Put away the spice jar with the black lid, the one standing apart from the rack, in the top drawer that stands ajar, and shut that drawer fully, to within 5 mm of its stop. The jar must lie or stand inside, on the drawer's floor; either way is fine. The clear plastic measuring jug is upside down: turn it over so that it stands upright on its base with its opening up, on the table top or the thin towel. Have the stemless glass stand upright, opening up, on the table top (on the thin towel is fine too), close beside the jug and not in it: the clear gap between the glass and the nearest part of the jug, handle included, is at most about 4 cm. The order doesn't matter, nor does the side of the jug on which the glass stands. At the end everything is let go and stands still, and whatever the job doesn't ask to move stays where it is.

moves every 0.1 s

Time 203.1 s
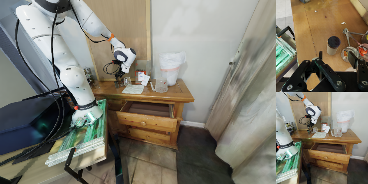C526 R436556461440571537553500585062e404437375

R502502505
R501501502
hold
hold
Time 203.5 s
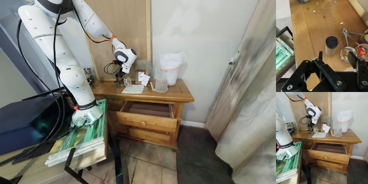C526 R437557462440571537553500585062e405437376

hold
R499499498
R500499498
R500499498
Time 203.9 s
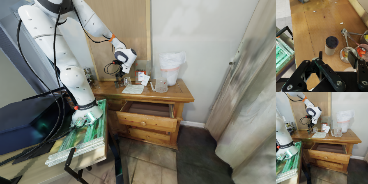C526 R437557462440571537553500585062e405437376

R499499498
R499499498
R499499498
R489511506
R479522515
R469533520
R464541522
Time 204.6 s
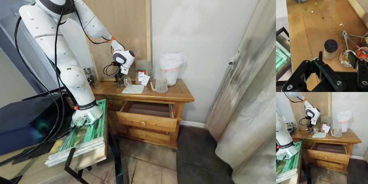C526 R432561467441571539554498584062e406437378

R469539518
R476534514
R485525509
R490519506
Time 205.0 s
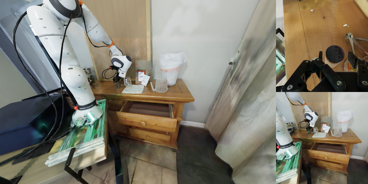C526 R424570471441571538553499585062e409439382

R495512504
R497508502
R498506502
R498505502
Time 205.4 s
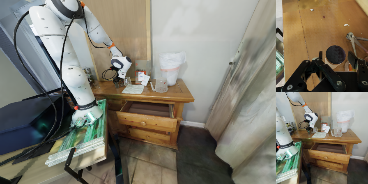C526 R424571471440571538553499585062e410439383

R498505501
R498505501
R498504501499500501460
R499503501499500501460
R500502501500500500460
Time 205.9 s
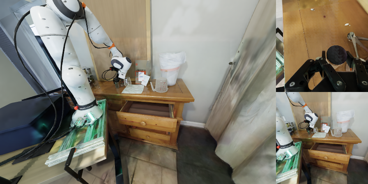C526 R423572471440571537553500585047e411439384

R501500502500500500460
R501500501500500500460
R501500501500500500460
R501500501500500500460
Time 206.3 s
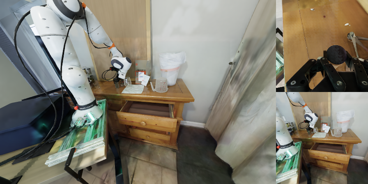C526 R423572472440571538553500585044e410439384

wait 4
R500486500
R500472500
R500464500
R498459497
R496463493
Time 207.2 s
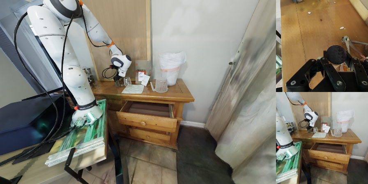C526 R424566474441570539554498584044e408438382

R495469490
R495478489497499501490
R495485488497499502490
R495489487497499502490
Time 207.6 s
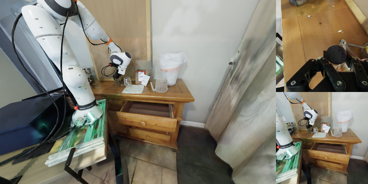C526 R424562475442571540554497584044e405438379

R495491487497499502490
R495491487497499502490
R496491487497499502490
R497492489
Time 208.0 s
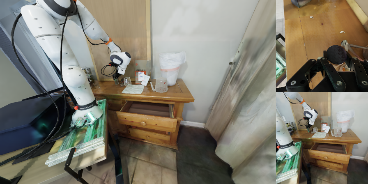C526 R423561474440571538553499585044e404438379

R499494491
R500497494
R500499496
hold
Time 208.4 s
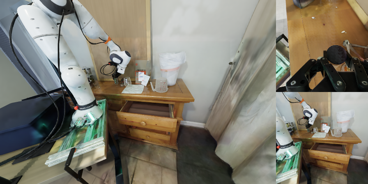C526 R423559471440571538553500585044e402437377

hold
R500501502
R500501502
R500501502
R500501502
R500501502
R500501502
R500501502
R500501502
R502483500
R503464499500501500490
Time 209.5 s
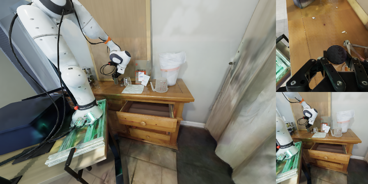C526 R423559471440570537553500585044e401437376

R521458480500508500490
R538457461500515499490
R553474441500521499490
R557492428500525499490
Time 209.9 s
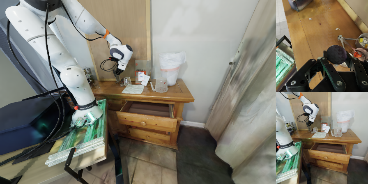C526 R435549462446571545564501577044e395437369

R556506423500526499490
R554513423500526500490
R554514426501525499490
R557515428501525498490
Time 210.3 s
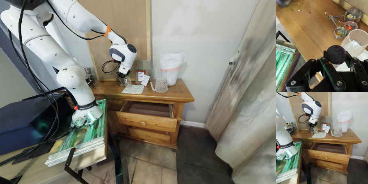C526 R454552440459570558583503556044e391437364

R559516429501525497490
R561517429500525497490
R562521430500525497490
R564525431500525497490
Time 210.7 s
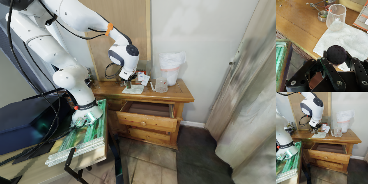C526 R472556418477570568595502531044e393437363

R565535436499524498490
R568542442499524498490
R568553453500524499490
R567561461500523499490
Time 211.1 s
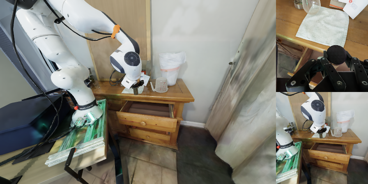C526 R489565401496570571600501505044e406437363

R564571467499522499490
R562577471498522499490
R558581476498520499490
R554583479498518499490
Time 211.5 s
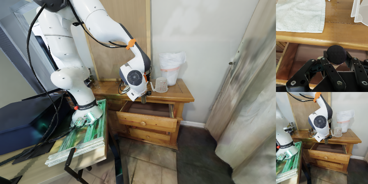C526 R504584394512569571598501482044e429443367

R544581488498513499490
R535579497497508499490
R525577507497504499490
R520574514497502499490
